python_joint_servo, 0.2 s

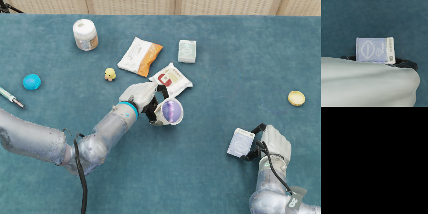R joints 22 -102 26 -100 -26 82 -36, 368 -244 28, 23 55 -80, 92 -39 0, 65, tips -14 92 119, -32 147 130, -32 79 86, -47 75 75, -63 69 70. L joints -67 -99 -19 -83 17 52 27, 445 -15 72, -11 -60 -79, 96 -27 7, 59, tips 3 88 121, 20 140 139, 27 73 101, 42 72 88, 56 65 74. Camera -4 1 858, 51 -1 -86, 1 -100 2
right.servo_j([0.388, -1.781, 0.455, -1.748, -0.461, 1.430, -0.636])
right.gripper.move(0.065)
right.move_thumb(-0.014, 0.092, 0.119)
right.move_index(-0.032, 0.147, 0.130)
right.move_middle(-0.032, 0.079, 0.086)
right.move_ring(-0.047, 0.075, 0.075)
right.move_little(-0.063, 0.069, 0.070)
left.servo_j([-1.161, -1.733, -0.329, -1.452, 0.303, 0.906, 0.469])
left.gripper.move(0.059)
left.move_thumb(0.003, 0.088, 0.121)
left.move_index(0.020, 0.140, 0.139)
left.move_middle(0.027, 0.073, 0.101)
left.move_ring(0.042, 0.072, 0.088)
left.move_little(0.056, 0.065, 0.074)

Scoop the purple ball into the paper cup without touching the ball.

right.servo_j([0.366, -1.805, 0.440, -1.717, -0.472, 1.462, -0.625])
right.gripper.move(0.057)
right.move_thumb(-0.015, 0.091, 0.120)
left.servo_j([-0.969, -1.775, -0.392, -1.373, 0.564, 0.783, 0.201])
left.gripper.move(0.056)
